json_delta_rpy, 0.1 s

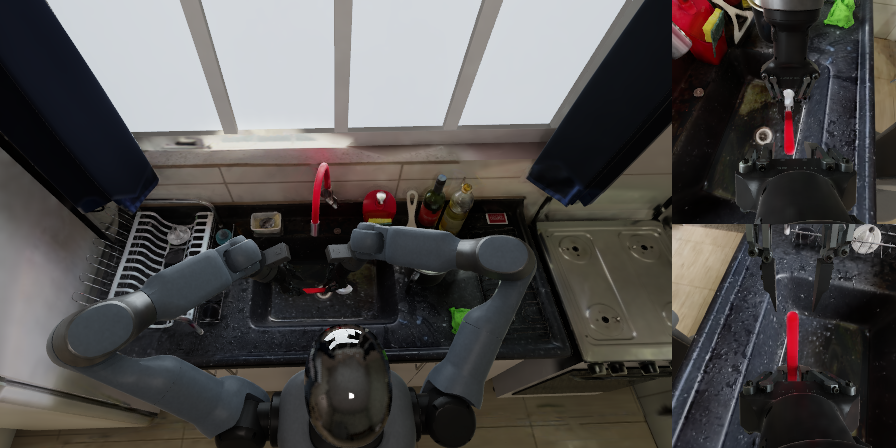R 395 41 90, -9 41 -91, 97 23 0, 17. L 381 108 157, 11 -44 -89, -97 -23 0, 45. Camera -84 23 1232, 54 -2 -84, -3 -100 0

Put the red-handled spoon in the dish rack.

{"right": {"grip": 0.00}, "left": {"position": {"x": -0.1, "y": -0.6, "z": -0.9}, "grip": 0.43}}
